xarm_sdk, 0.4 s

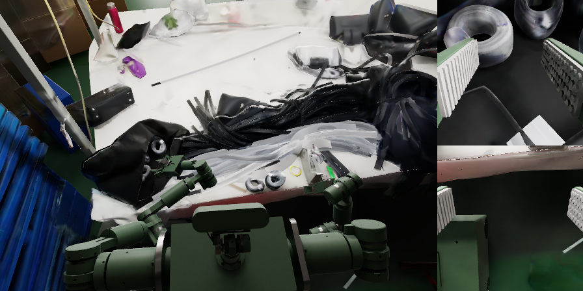R 318 -435 138, 29 1 -96, -2 -100 -2, 85. L 535 318 84, 36 70 -61, 89 -45 0, 53. Camera -124 30 1277, 54 -3 -84, -7 -100 -1
right.set_servo_cartesian([318.1, -434.6, 138.2, -178.8, -17.0, -1.6])
right.set_gripper_position(850)
left.set_servo_cartesian([534.5, 318.0, 83.8, 179.9, -52.1, 63.1])
left.set_gripper_position(532)

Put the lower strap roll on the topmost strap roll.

left.set_servo_cartesian([531.5, 333.4, 84.7, 180.3, -53.6, 65.4])
left.set_gripper_position(546)
